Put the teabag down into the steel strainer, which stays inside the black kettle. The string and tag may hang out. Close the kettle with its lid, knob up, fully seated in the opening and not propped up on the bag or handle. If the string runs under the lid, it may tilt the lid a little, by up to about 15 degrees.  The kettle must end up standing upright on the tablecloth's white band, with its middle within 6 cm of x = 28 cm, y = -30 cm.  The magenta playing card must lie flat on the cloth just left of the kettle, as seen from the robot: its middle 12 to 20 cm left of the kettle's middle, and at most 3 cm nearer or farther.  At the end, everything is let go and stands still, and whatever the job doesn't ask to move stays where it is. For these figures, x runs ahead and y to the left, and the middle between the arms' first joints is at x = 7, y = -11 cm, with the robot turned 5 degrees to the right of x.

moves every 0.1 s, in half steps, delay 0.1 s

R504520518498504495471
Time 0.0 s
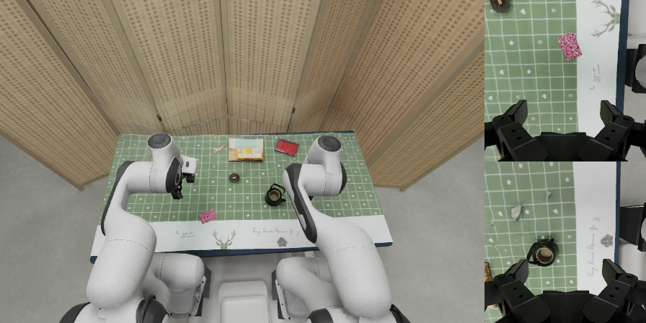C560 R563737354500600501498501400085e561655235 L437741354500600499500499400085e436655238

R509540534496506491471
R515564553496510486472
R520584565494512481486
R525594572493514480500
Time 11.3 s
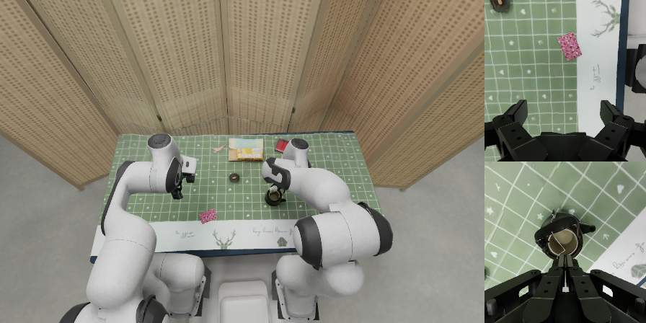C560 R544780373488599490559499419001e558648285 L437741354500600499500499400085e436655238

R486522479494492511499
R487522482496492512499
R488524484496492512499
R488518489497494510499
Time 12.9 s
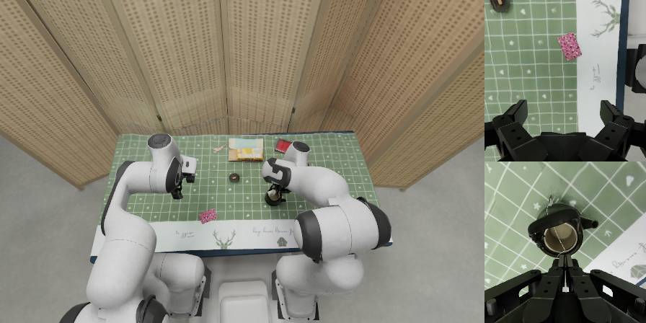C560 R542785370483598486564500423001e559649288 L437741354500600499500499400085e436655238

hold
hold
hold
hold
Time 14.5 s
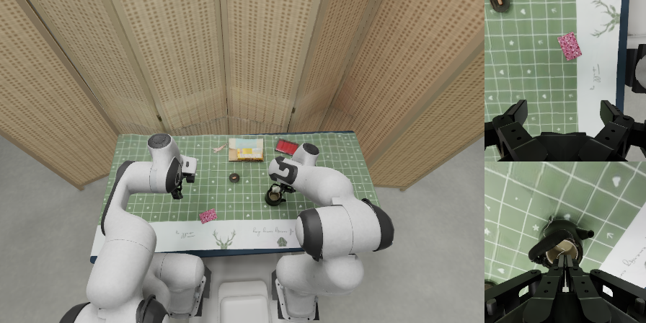C560 R549786373480598493538502408001e560649288 L437741354500600499500499400085e436655238

R504516484496560498499
R502514483498560499499
R499510481498558499499
R495508479499558497499
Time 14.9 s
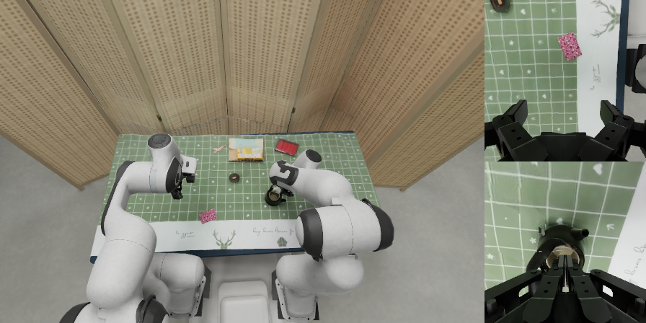C560 R550789372478598498509500400001e560649288 L437741354500600499500499400085e436655238

R493506480499558497499
R488506480501558498499
R486506479500558500499
R486508479500558500499
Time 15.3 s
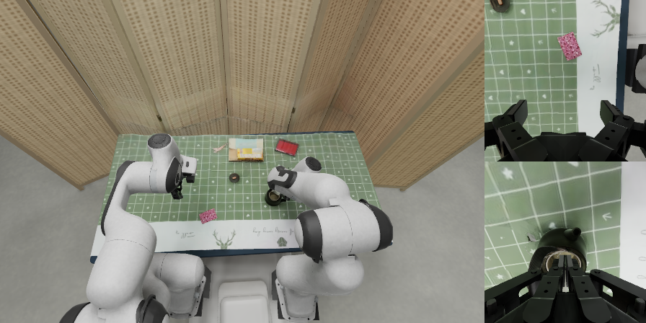C560 R550792370479598504480500402001e559649288 L437741354500600499500499400085e436655238

R485512481500556500499
R486514483501554498499
R486514488500544500499
R487516491498534499499
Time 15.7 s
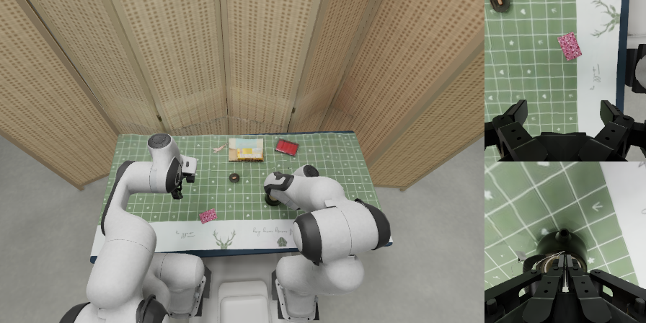C560 R549795368481598510454501411001e558648287 L437741354500600499500499400085e436655238

R488510496498522499499
R488508501498514499499
R489506503499508502514
R489506503499504502512
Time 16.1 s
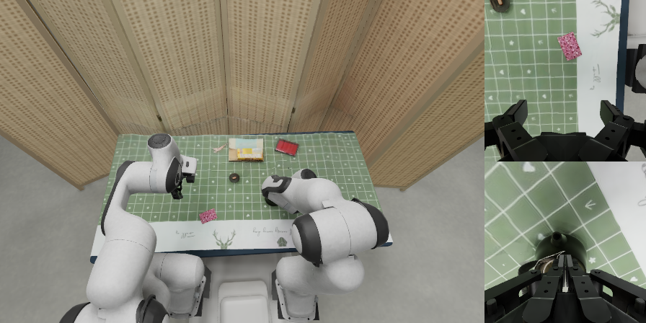C560 R548796366483598512445501416001e557648287 L437741354500600499500499400085e436655238

R489506503499502502512
R489506503
R491506504
R493504505
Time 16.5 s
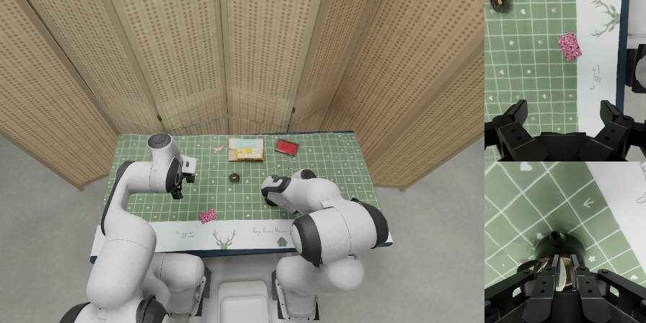C560 R548796366482598513444501417013e557649287 L437741354500600499500499400085e436655238

R497504505
R499502506
R499500506
R498500508
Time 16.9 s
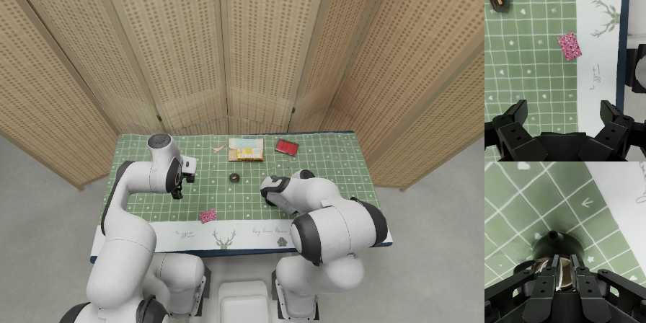C560 R547796366483598512444500417013e557649288 L437741354500600499500499400085e436655238

R499498506
R500488504497498496500
R501478503493494492500
R497468505490484485500
